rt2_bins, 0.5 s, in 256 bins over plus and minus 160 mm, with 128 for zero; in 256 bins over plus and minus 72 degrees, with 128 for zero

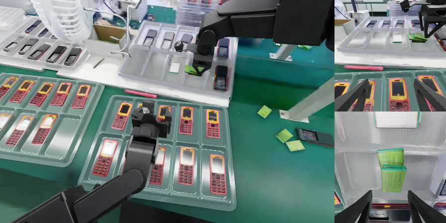R 673 -111 102, 12 -6 -99, 97 -22 13, 54. L 474 60 109, 95 -16 -26, -17 -99 0, 70. Base. Camera 217 26 529, 50 0 -86, 0 -100 0

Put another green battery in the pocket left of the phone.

0 82 74 146 127 136 186 97 128 128 128 128 128 128 77 128 128 128
